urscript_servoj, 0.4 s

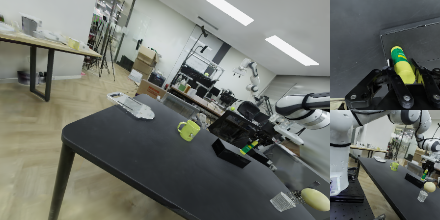R joints -8 53 4 -65 -3 121 -4, 774 -79 155, 4 0 -100, 0 100 0, 31. Camera 120 479 306, 93 2 -36, 20 -85 48
servoj([-0.1465, 0.9246, 0.0673, -1.1414, -0.0440, 2.1060, -0.0776])
rq_move(163)

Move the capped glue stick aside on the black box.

servoj([-0.1427, 0.9240, 0.0647, -1.1399, -0.0500, 2.1072, -0.0718])
rq_move(44)
